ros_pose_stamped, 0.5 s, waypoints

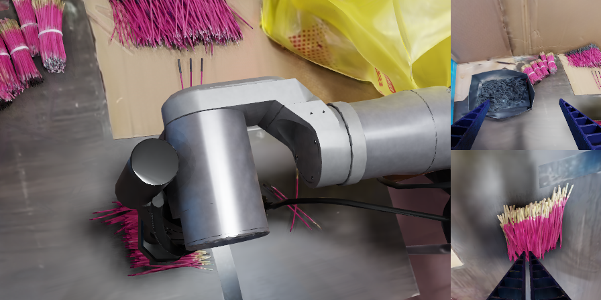R 267 122 37, -4 13 -99, -94 34 8, 8. L 352 328 237, 81 -20 -56, -26 -97 -3, 103. Camera 226 141 715, 13 -21 -97, -37 -92 15
right_pose: {position: {x: 0.2673, y: 0.1220, z: 0.0372}, orientation: {x: -0.572, y: 0.817, z: 0.063, w: 0.021}}
right_gripper: {position: 0.0076}
left_pose: {position: {x: 0.3520, y: 0.3279, z: 0.2372}, orientation: {x: 0.873, y: -0.122, z: 0.469, w: 0.046}}
left_gripper: {position: 0.1034}

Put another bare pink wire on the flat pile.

right_pose: {position: {x: 0.2548, y: 0.0850, z: 0.0614}, orientation: {x: -0.637, y: 0.768, z: 0.054, w: 0.020}}
right_gripper: {position: 0.0070}
